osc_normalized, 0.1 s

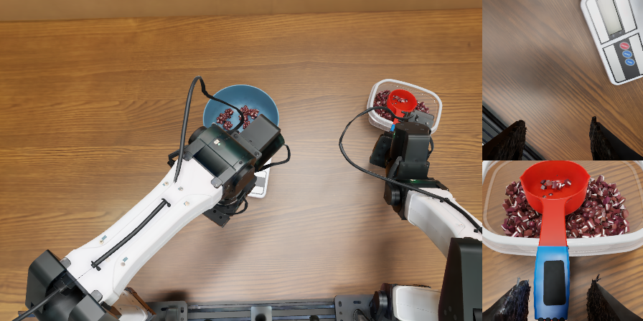R 357 -312 79, 68 -28 -68, -37 -93 0, 35. L 204 66 187, 3 6 -100, 79 -61 -1, 45. Camera 26 31 913, 33 0 -94, -3 -100 -1

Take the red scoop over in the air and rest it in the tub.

[-0.001, 0.004, 0.014, -0.001, -0.007, 0.000, 0.23, 0.000, 0.000, 0.000, 0.000, 0.000, 0.000, 0.04]
